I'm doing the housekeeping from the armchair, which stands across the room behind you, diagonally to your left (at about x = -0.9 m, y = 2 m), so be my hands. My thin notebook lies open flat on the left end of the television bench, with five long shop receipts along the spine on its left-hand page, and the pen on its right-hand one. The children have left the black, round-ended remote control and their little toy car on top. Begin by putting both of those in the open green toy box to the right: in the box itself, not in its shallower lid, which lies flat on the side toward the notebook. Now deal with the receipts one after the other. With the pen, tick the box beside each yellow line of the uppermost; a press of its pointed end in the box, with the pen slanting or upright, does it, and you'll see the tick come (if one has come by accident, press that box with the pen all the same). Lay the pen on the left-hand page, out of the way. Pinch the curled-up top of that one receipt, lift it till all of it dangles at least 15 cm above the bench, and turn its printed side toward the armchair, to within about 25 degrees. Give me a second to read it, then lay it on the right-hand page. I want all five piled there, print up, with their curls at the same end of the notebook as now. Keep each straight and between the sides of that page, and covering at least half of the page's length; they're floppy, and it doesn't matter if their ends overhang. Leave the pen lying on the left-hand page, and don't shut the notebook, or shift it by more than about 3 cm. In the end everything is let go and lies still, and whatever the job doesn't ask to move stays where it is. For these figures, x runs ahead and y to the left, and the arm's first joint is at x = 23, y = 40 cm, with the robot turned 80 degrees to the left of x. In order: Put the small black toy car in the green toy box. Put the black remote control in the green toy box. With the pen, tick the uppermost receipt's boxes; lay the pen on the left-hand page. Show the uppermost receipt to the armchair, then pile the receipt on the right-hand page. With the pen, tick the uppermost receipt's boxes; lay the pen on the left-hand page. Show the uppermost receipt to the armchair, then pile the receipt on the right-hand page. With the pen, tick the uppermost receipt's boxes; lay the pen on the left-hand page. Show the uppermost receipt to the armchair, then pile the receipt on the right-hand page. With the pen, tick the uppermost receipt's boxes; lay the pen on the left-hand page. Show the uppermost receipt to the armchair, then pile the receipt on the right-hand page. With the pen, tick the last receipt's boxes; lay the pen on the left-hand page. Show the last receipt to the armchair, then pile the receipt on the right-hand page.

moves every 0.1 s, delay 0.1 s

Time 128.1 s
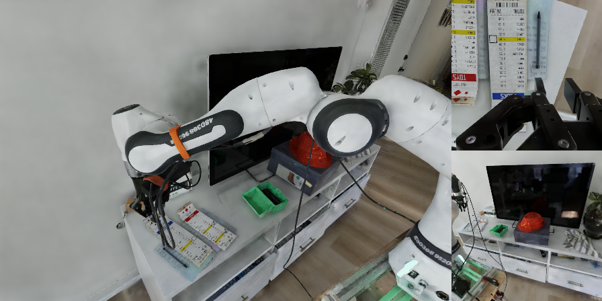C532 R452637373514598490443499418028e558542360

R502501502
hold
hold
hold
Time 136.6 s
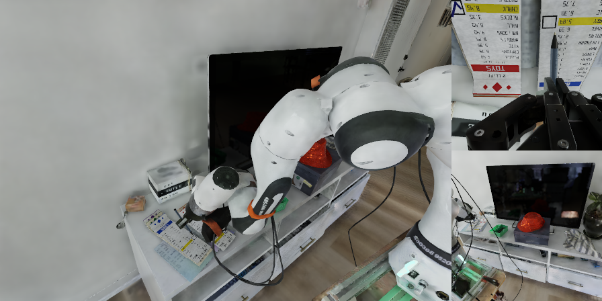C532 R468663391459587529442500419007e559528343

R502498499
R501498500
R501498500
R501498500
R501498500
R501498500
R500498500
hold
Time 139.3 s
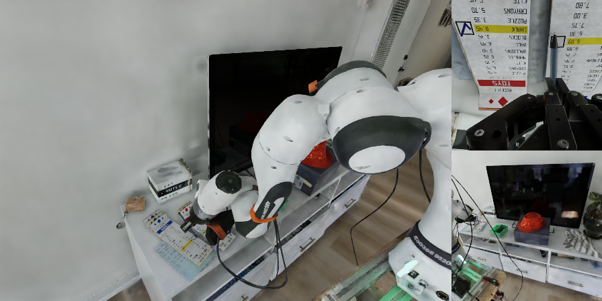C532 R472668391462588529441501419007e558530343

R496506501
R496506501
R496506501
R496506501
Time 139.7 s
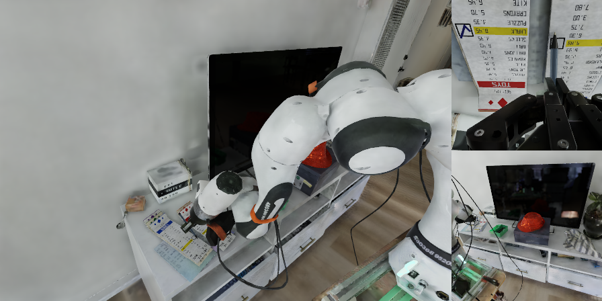C532 R472668391461587529442501419007e558531342

R496505501
R496504501
R497504500
R498504500
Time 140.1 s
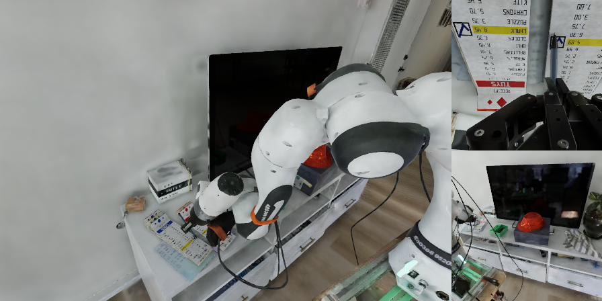C532 R471668391460587529442501418007e557532342

R499504500
R499504500
R499503500
R499495500
R499487500
R494488502
R489488503
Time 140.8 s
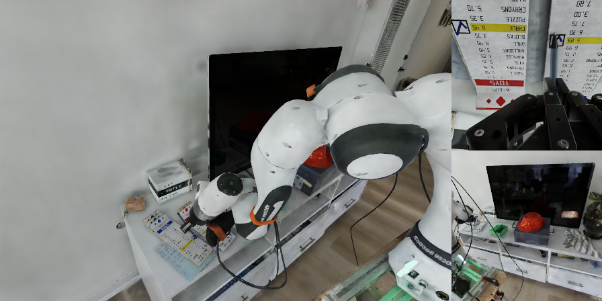C532 R470668391459586529442501418007e557532342

R490489503
R494495504
R498501503
R500503502
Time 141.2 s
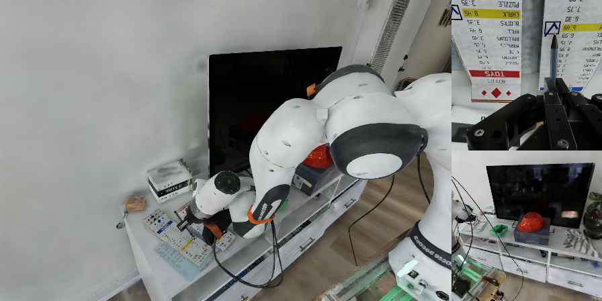C532 R468667392458586530442500418007e557532342

R501506501
R500507501
R500506500
R500504500
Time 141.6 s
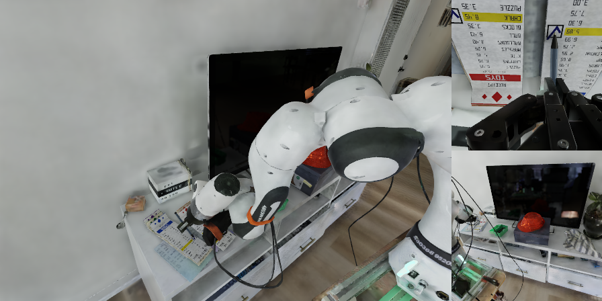C532 R468668392458586530443501418007e557534342

R500504500
R502504500
R504504499
R504504499
R504504499
R504504499
R504504499
R504504499
R504504499
R504503498
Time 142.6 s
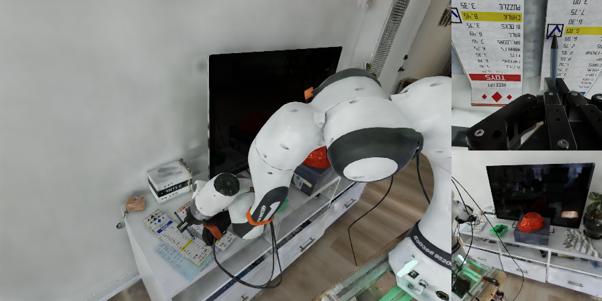C532 R468669392458586530442500418007e557533343

R504503498
R504492498
R504480497498501498493
R502478486494501492493
R500476476491500487493
R496476467488499484493
R492476466487497483493
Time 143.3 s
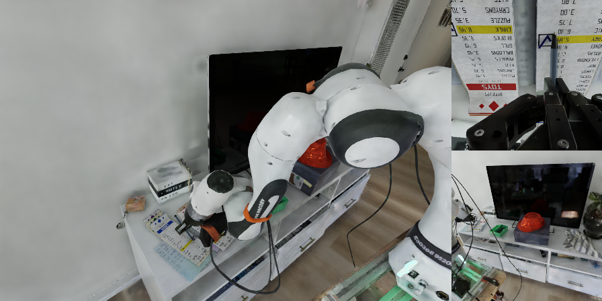C532 R468669386468592524439499421007e559529349

R491479467488496483493
R491485468488496483493
R492490468488497482493
R491493466487497482493
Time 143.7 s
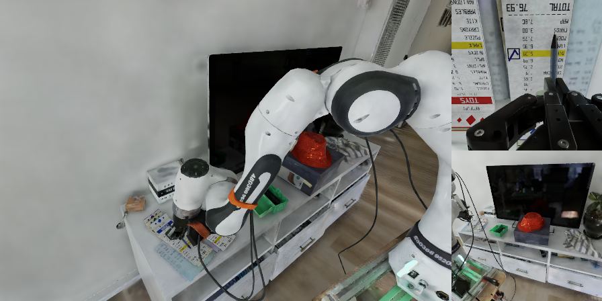C532 R467666377484598512439500420007e561526358

R489500469487497482493
R488507473487497483493
R489517484488497485493
R490522494490498489493
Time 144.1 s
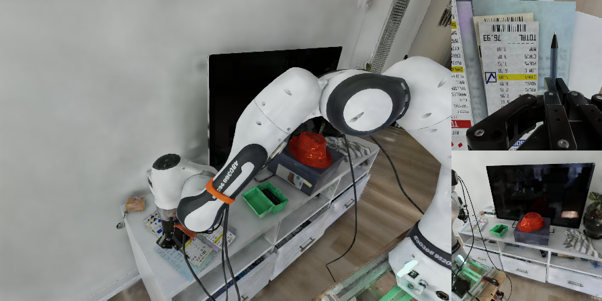C532 R466666365505600498440501420007e560533361

R491523501492498491493
R491520503495498495493
R491514503497498497493
R491509502498498499493
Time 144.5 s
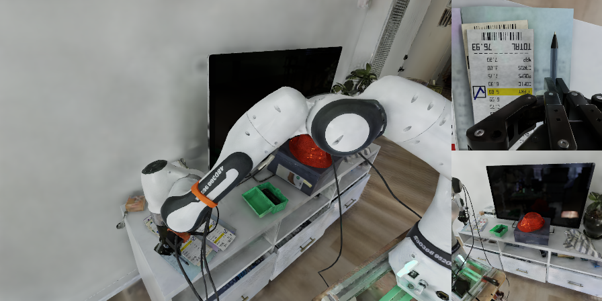C532 R466674365512599492440501420007e558543362

R492504501
R493502501
R495501501
R496501501
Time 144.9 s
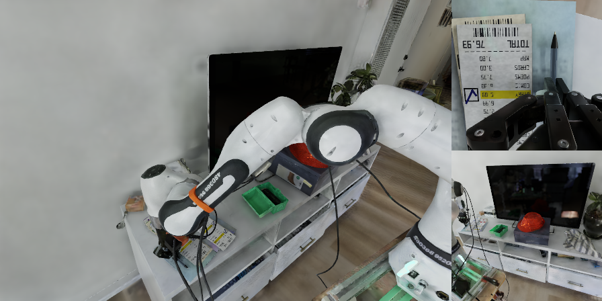C532 R465678365513599490439500420007e557548362

R496499501
R497498501500497500493
R497498501500497500493
R498498501500497500493
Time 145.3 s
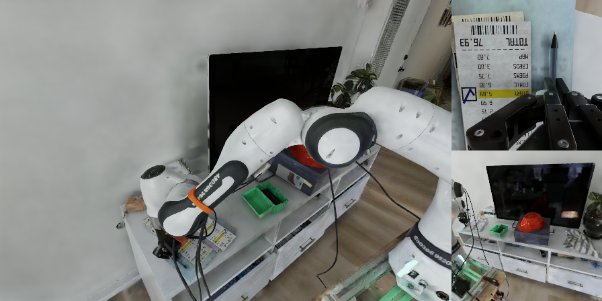C532 R465679365513599490439500420007e557550362

R498498501500497500493
R498498501
R499498501
R499498500
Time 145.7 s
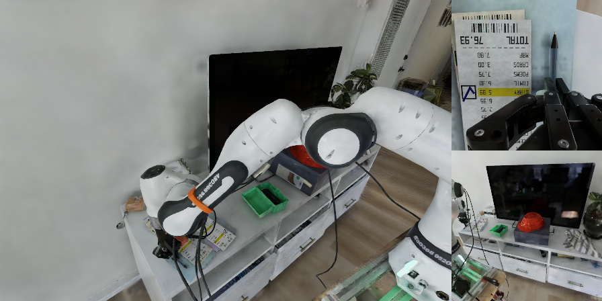C532 R464679365513599490441499419007e557550362

R499498500
R499498500
hold
hold
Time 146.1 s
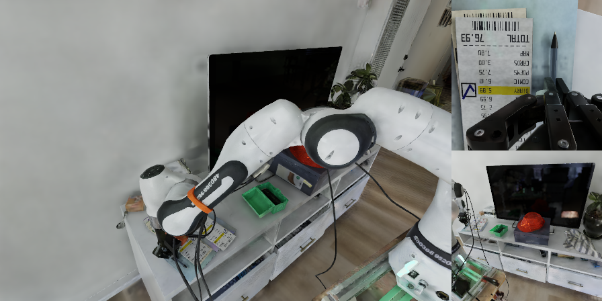C532 R464678365513599490442499419007e557550362

hold
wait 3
R501499501501500500514
R501499501501500500514
R501498501501500500513
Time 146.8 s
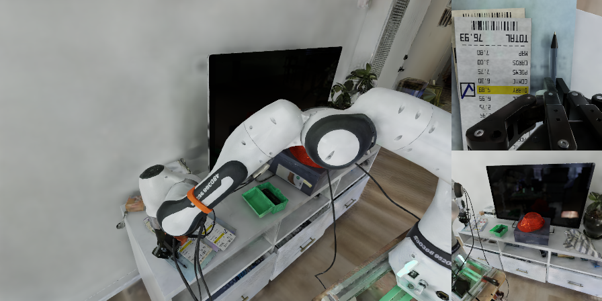C532 R464678365513599490442499419017e557550362

R501498501
R501495501
R501492501
R501483501502499501500
R501474501503497503500
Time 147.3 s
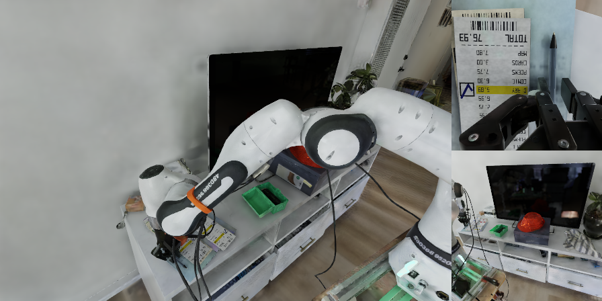C532 R464678365513599490442499419021e557549362

R502467501503489505500
R504465502503482506500
R505467505503476507511
R506471507503474507511
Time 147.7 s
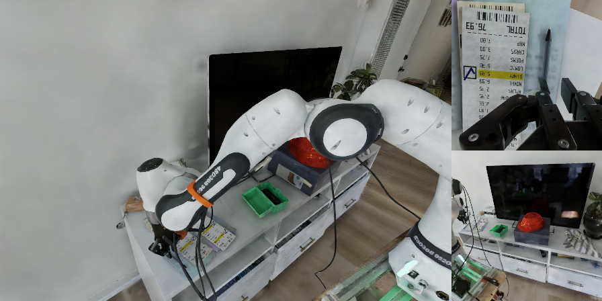C532 R462670365510599493450498413023e558544361

R504477511503473507508
R501483514503472507500
R497488518503472507500
R494492521503472507500
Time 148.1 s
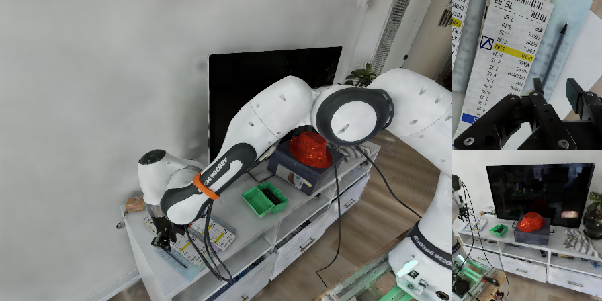C532 R461664368505600498474499403033e559537363

R491494522503472507500
R489495523503472507500
R486496523503472506500
R484497523503472506500
